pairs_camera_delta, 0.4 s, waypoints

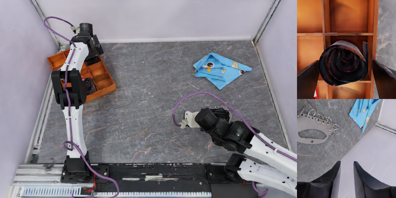R 279 53 852, 8 -38 92, 5 -92 -38, 22. L -312 -225 1149, -28 -10 95, 89 -41 22, 85. Camera 955, -4 -49 -87

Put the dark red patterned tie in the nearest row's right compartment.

R: position x=-1 y=+0 z=+0 rotation rx=-0.2 ry=+0.2 rz=+0.1 grip=-1 | L: position x=-2 y=-8 z=-4 rotation rx=+1.3 ry=+0.6 rz=+0.1 grip=+1
